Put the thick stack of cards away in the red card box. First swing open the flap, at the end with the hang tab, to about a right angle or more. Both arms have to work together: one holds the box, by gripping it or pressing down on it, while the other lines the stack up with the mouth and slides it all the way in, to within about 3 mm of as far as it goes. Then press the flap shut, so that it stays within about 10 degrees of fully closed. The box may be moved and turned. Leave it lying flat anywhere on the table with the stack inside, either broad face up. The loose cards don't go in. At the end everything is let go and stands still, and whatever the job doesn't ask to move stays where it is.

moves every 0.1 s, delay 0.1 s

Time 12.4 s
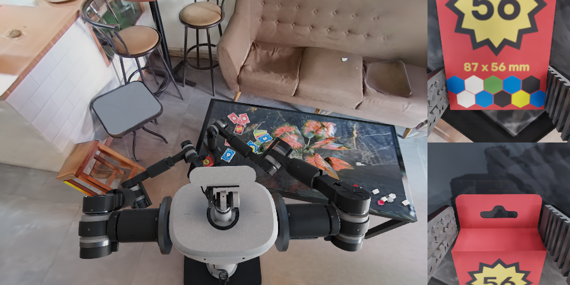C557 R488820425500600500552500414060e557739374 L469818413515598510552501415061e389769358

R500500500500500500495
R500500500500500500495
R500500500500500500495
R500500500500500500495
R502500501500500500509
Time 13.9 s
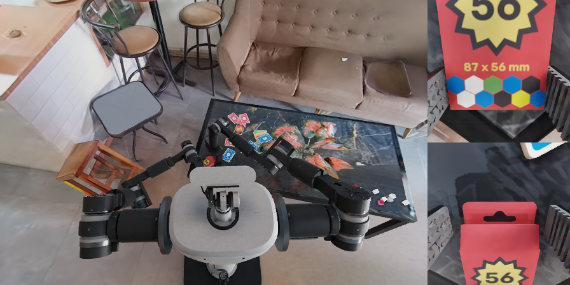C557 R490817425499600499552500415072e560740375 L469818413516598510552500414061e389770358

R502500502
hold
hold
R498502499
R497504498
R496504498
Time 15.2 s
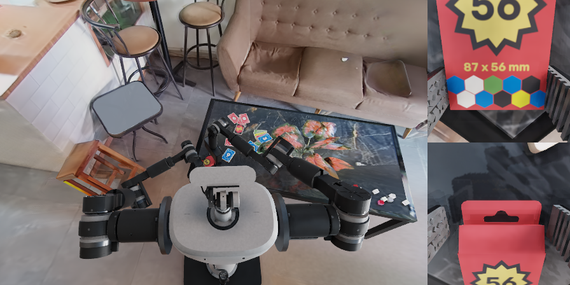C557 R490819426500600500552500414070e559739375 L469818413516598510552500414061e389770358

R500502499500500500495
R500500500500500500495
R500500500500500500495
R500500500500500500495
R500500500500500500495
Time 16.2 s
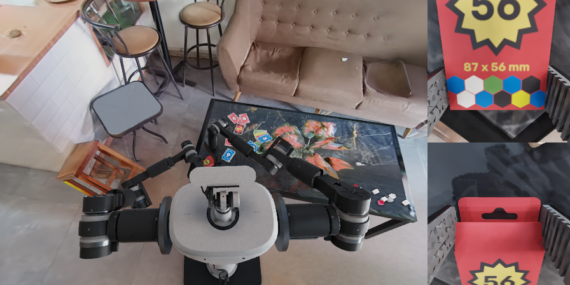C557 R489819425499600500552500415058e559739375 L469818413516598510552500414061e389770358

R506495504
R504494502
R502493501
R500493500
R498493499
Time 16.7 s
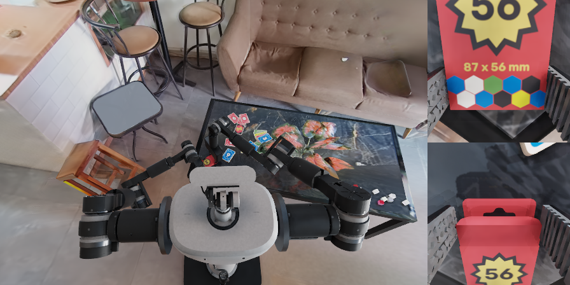C557 R490817425499600499552500414058e560739375 L469818413516598510551500414061e389770358

R497493499
R496493498
R495494497
R494495497e497493503
R496498498e498494503
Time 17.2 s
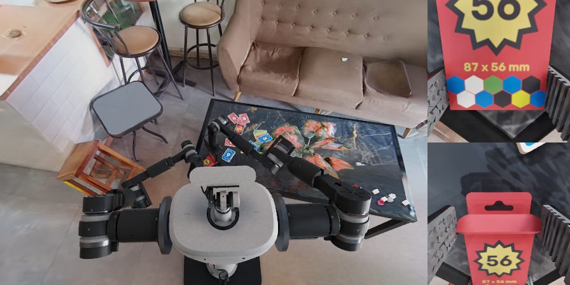C557 R489814425499600499551500414058e560739376 L469818413516598510552500414061e389770358

hold
hold
hold
R501496501499500501520
R503493502498500503520
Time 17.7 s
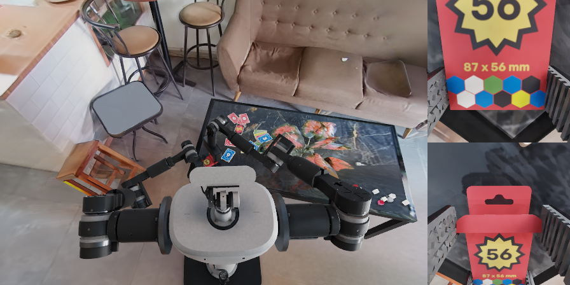C557 R488813424499600499552499414071e562738377 L469818413516598510552500414061e389770358

R510489505497498505506
R517487509496496506500
R531491516496488506500
R543495520497480505500
R549501523498479503500
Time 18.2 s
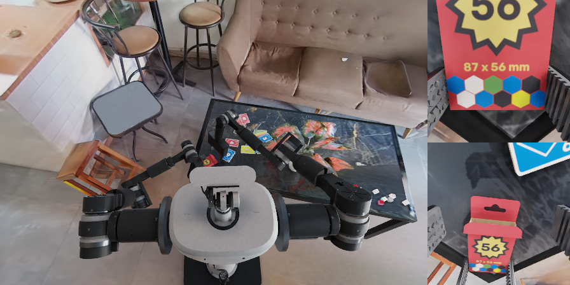C557 R497808428490599491565500424078e570738380 L469818413516598510552500414061e389770358

R550504524498478502500
R536510517498485501500
R522515511499493500500
R509514504499496500500
R502511500
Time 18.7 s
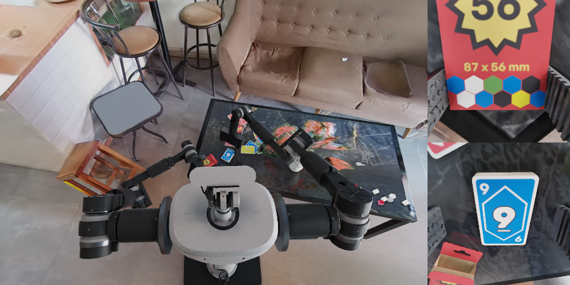C557 R515812437490598485585500447078e580736385 L469818413516598510552500414061e389770358

R501506499
hold
hold
hold
R500503500500500500494
R500506499500500500494
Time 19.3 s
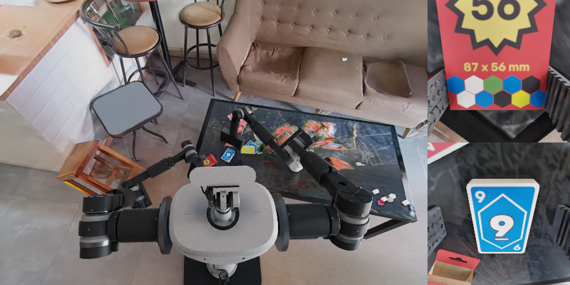C557 R515814437490598485585500447074e579736384 L469818413516598510552500414061e389770358

R500511497
R500515497
R501512497
R500508497
R500505499500500500472
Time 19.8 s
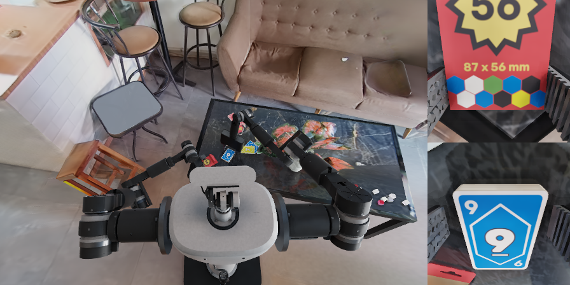C557 R515819436490598485585500447072e579738383 L469818413516598510552500414061e389770358

R501502500500500500472
R500500500500500500488
R500500500500500500491
R500500500500500500491
R500500500500500500491
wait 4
R500496500
R499493500500501500490
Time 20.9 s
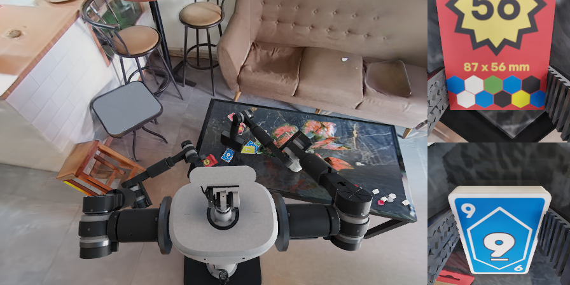C557 R515820436490598485585500447055e579738383 L469818413516598510552500414061e389770358

R497490501500506500490
R494487501500511500490
R489492502500520500490
R484498502500527501490
R482502498500523501490
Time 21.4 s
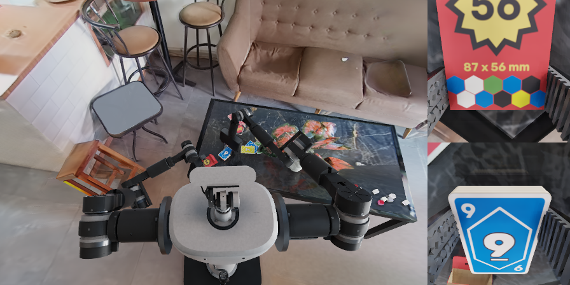C557 R511816437487598487569500427055e579739383 L469818413516598510552500414061e389770358

R482505496500517500490
R482506493500508500490
R482506490
R486504492
R491503495
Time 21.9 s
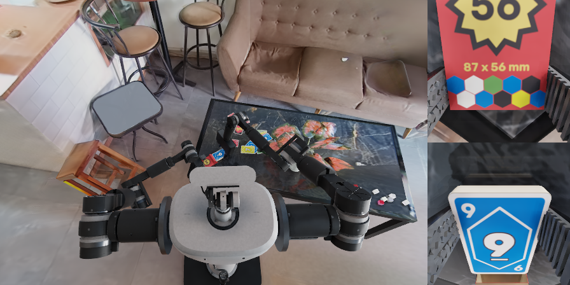C557 R502818434484598491552500415055e575742380 L469818413516598510552500414061e389770358

R495501498
R498500499
hold
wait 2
R499501498
R499502497
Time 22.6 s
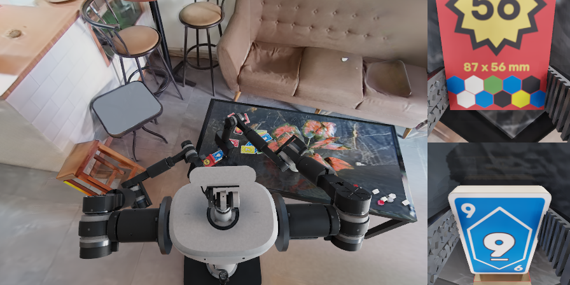C557 R501819433484598490552500415055e574742379 L469818413516598510552500414061e389770358

R497503496
R495503494
R492501494
R491501494
R488500493
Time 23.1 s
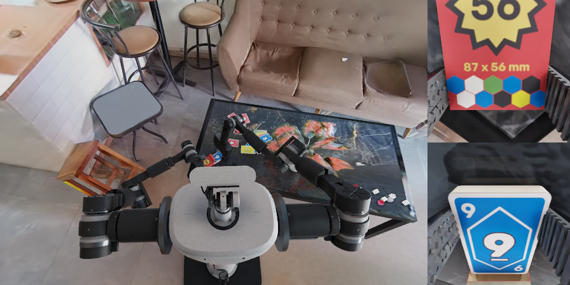C557 R499820430484598491552500415055e572743378 L469818413516598510552500414061e389770358

R486500492
R484500491
R483500490
R487500492
R491500494
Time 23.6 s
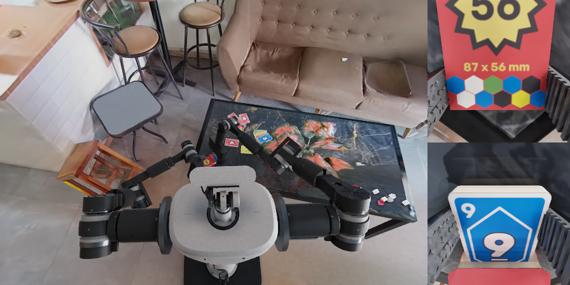C557 R491820426484598491552500415055e568743377 L469818413516598510552500414061e389770358

R496499497500500500514
R499499499500500500514
R501497501500500500505
R503495502
R508492505
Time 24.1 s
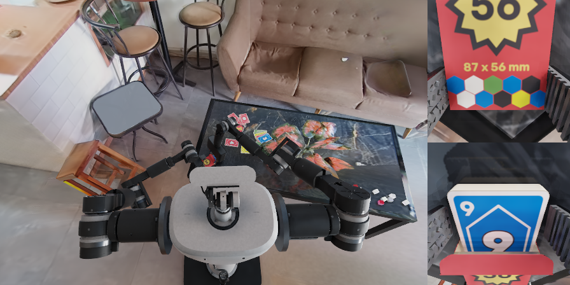C557 R490819425484598490552500415068e568742377 L469818413516598510552500414061e389770358

R512491507e511494508
R517495510501500498500e512494508
R522499514502500495500
R517501511502501496464
R514503508502500497464
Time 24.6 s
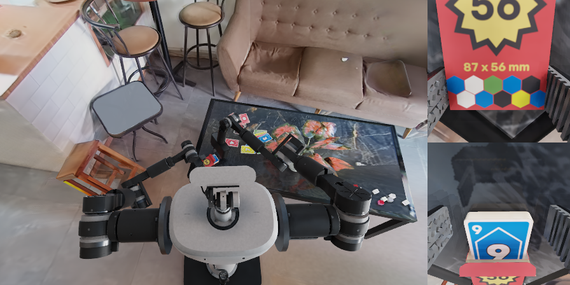C557 R497817429488599492552499415059e571741379 L469818413516598510552500414061e389770358

R507507503502500498481
R499508500
R496506498
R497505498
R498502498
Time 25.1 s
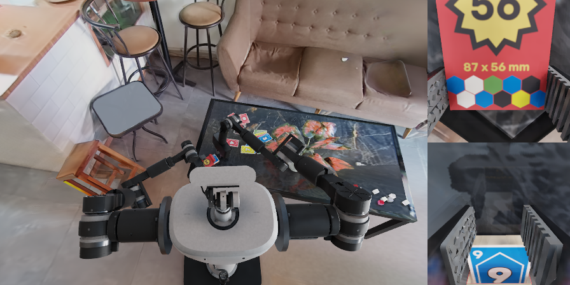C557 R499820431490599494551500414033e572741379 L469818413516598510552500414061e389770358

hold
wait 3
R497500498
R493500496
R488500492498500502500
R484499490498500503500
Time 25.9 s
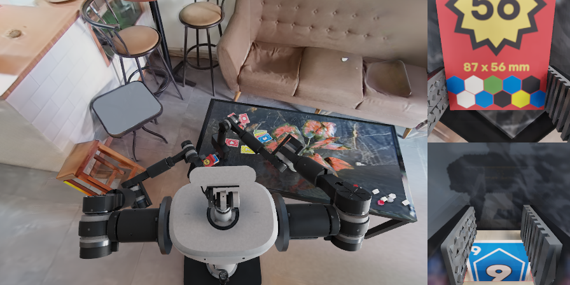C557 R497820429490599494552500414033e570741378 L469818413516598510552500414061e389770358

R484500491497500506500
R484501490495500509500
R487501492494500510500
R490501494494500510500
R494502496495500508500
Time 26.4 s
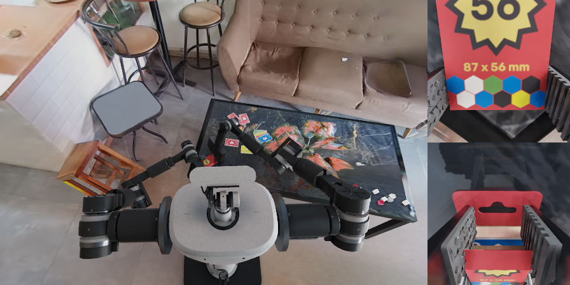C557 R488820424476596486552500415033e569744377 L469818413516598510552500415061e389770358

R496502496496500506500
R498501498498501503500
hold
hold
hold
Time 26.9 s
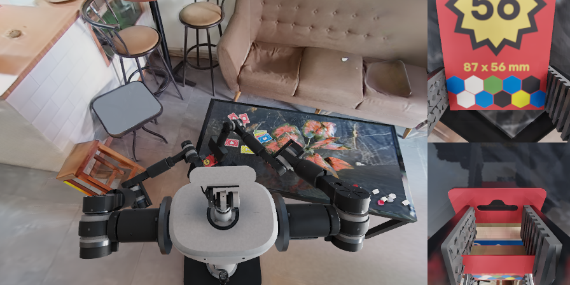C557 R488820424469593482552500414033e571745377 L469818413516598510552500415061e389770358

hold
R504493503500500499500
R508487505501499498500
R508479506502499497500
R507472506502500496500
R500477502503500496500
R492484498503500497500
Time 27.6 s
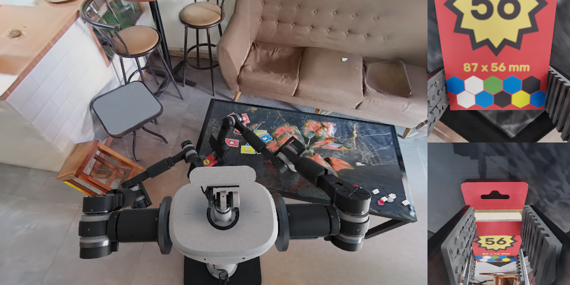C557 R490810425475595484552499415033e571742378 L469818413516598510552500415061e389770358

R483493491502500497500
R474499486
R479506488
R489512493
R497512497501500499500
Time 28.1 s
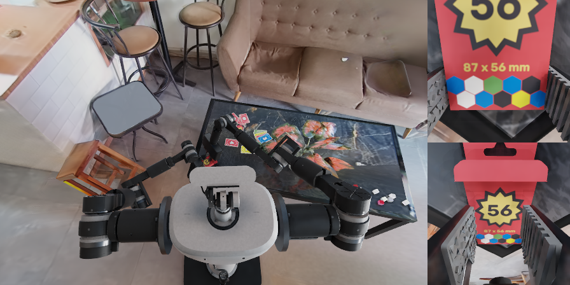C557 R482810420477596486552500415033e566740377 L469818413516598510552500415061e389770358

R502509500501500498500
R509505505504500493500
R515502509507500487500
R514500509507499488500
R513500509506499490500
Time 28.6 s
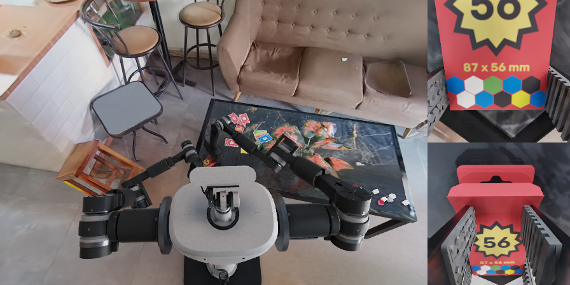C557 R486814422490599493552499415033e563739377 L469818413516598510552500415061e389770358

R510506506504500493500
R505509504503500496500
R502511501
R499512499
R497508497
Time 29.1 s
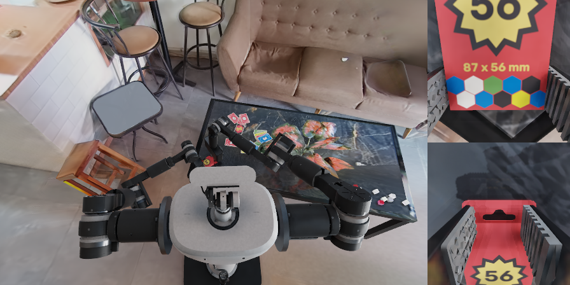C557 R490819425500600500552500415033e561737377 L469818413516598510552500415061e389770358

R494504496
R493502496
R493500496
R496500498
R498500498
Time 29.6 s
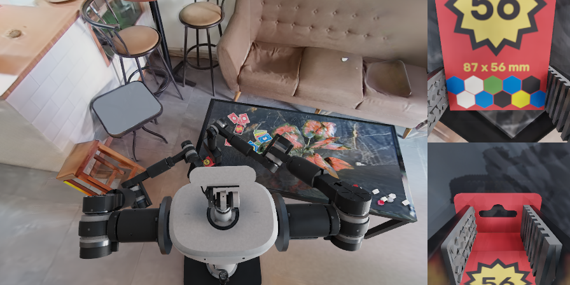C557 R488820424500600500552500415033e559737376 L469818413516598510552500414061e389770358

hold
hold
R501499500 L499499499
R502498501 L500497499
R506495504500500500527 L500497500500499500518e513510489
R509490506500500500527 L500497500500499500518e516512486
